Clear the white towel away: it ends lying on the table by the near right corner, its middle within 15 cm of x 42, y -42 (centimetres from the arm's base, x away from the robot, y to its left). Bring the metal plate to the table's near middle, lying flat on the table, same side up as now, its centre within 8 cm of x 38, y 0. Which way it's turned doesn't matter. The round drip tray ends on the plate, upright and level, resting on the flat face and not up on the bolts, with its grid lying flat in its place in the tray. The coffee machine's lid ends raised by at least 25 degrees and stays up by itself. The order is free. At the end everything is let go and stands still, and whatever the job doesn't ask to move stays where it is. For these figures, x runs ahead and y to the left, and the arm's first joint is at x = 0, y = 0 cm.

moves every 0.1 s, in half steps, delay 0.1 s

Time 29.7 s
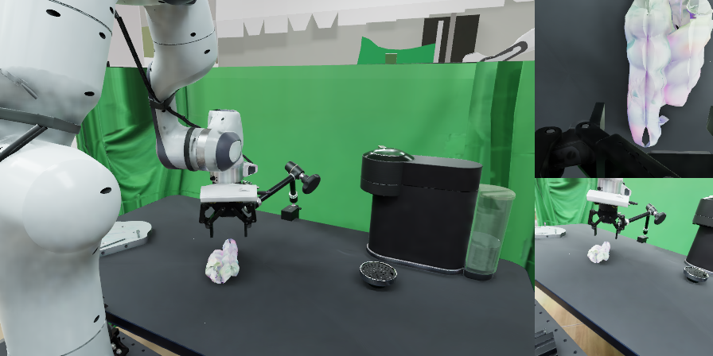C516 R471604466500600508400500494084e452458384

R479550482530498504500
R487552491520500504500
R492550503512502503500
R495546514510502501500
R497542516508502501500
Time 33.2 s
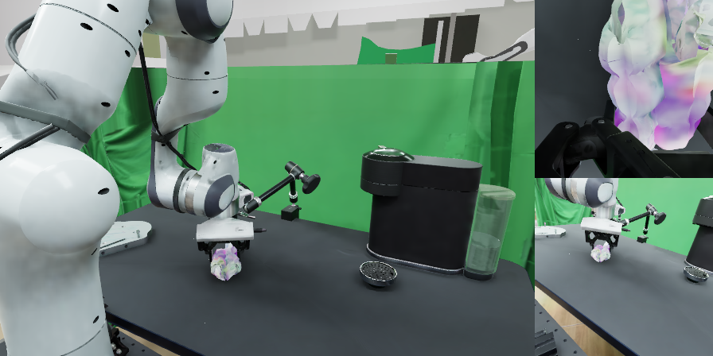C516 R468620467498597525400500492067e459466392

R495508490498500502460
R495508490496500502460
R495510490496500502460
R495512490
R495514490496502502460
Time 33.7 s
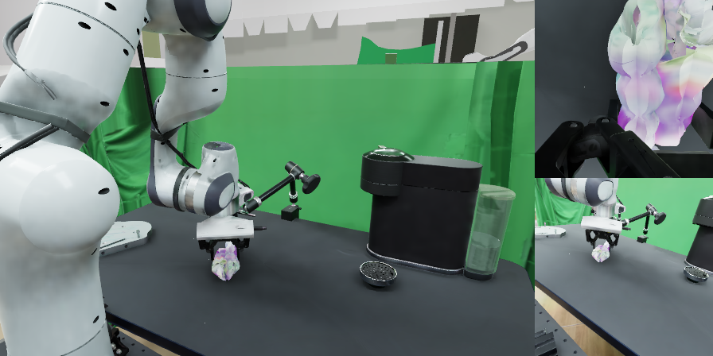C516 R469619467499597526400501492062e458466392

R493516489496502502460
R493518487496502502460
R493522487496500502460
R493522487496500502460
R493522487496500504460
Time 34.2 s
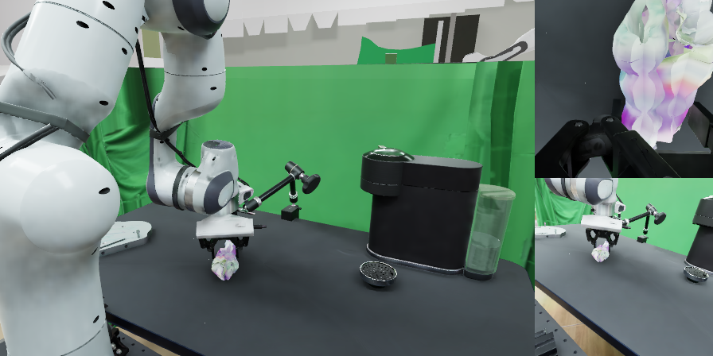C516 R469618468499597526400501492058e458465391

R493522485
R493522485
R493522485
R493522485
R493522485
R493522485
R493522487
R493522485
R493522485
R493522485
R493522487
R493522487
R493522487
R493522487
R493522487
R493522487
R493522487
R493510483
R493500481
R496478476
R496454470
R507438464
R519424463
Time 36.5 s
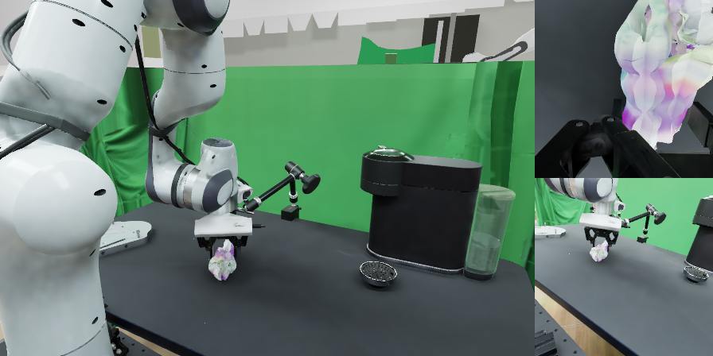C516 R467617466498597526400500492057e458464390

R544426453
R562432445
R560448448
R566460445496502498490
R567470443
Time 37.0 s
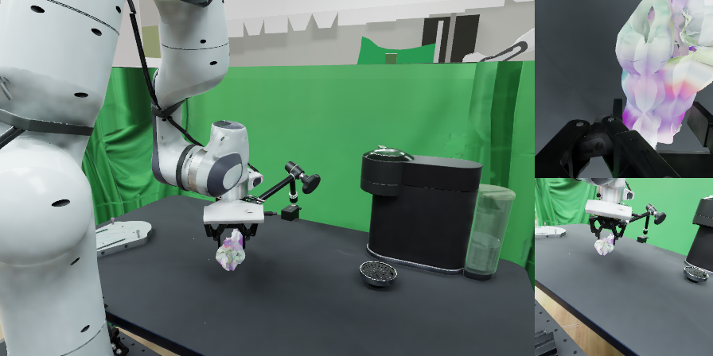C516 R474606460497597525400499493056e459457377

R571472441496504498490
R554476454
R556480452496508500490
R558482448494514500490
R567482441492518501490
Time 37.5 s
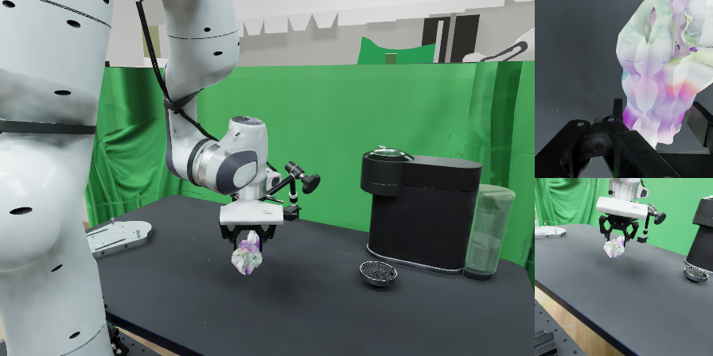C516 R487603449498597524400499497056e460454369

R554484454494512500490
R558486450494514500490
R560488446494516500490
R569490437492518501490
R558490448494514500490
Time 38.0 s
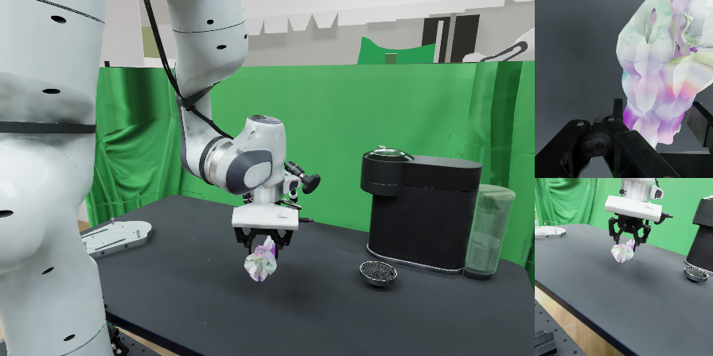C516 R497602440499598520400497508056e461453365

R564488447494514500490
R566488445492516499490
R575488438492518501490
R564488453494514500490
R568488455494514500490
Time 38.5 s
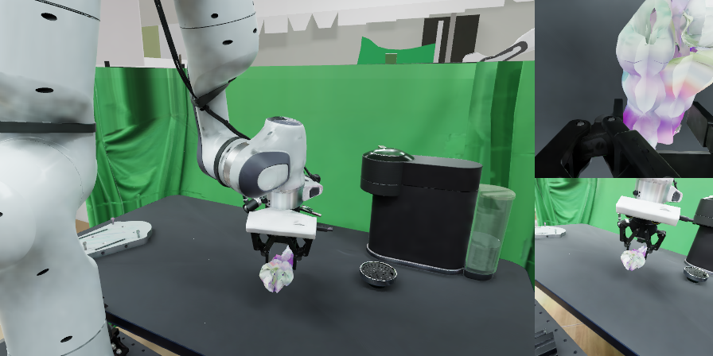C516 R507603429500599516402497519056e461452362

R572488453494516502490
R580488444492518501490
R568488455494514502490
R570490453492514501490
R572492449492516501490
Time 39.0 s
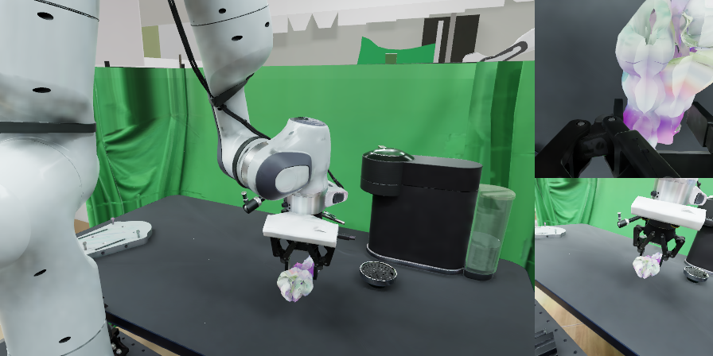C516 R518603420501599513405497530055e463452360

R583494442490518501490
R570494455492516501490
R572496453492516501490
R574500451492518501490
R582504444492522501490
